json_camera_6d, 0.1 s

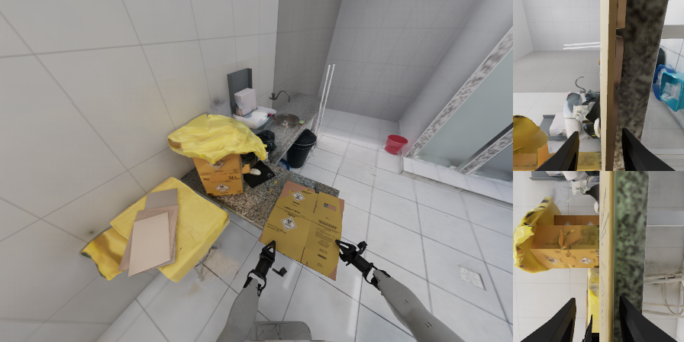R 411 371 783, -64 -53 55, 1 72 70, 35. L 87 375 781, 50 -61 62, 0 72 70, 35. Base. Camera 823, 0 -72 -70
{"right": {"position": [0.411, 0.371, 0.783], "rotation": [0.765, -0.453, 0.458, 0.006, 0.717, 0.697], "gripper": 0.035}, "left": {"position": [0.087, 0.375, 0.781], "rotation": [0.866, 0.347, -0.360, 0.003, 0.717, 0.697], "gripper": 0.035}, "base": [0.000, 0.000, 0.000]}

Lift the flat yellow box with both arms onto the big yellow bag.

{"right": {"position": [0.408, 0.368, 0.787], "rotation": [0.765, -0.453, 0.458, 0.006, 0.717, 0.697], "gripper": 0.035}, "left": {"position": [0.089, 0.371, 0.786], "rotation": [0.871, 0.338, -0.356, 0.006, 0.718, 0.696], "gripper": 0.036}, "base": [0.000, 0.000, 0.000]}
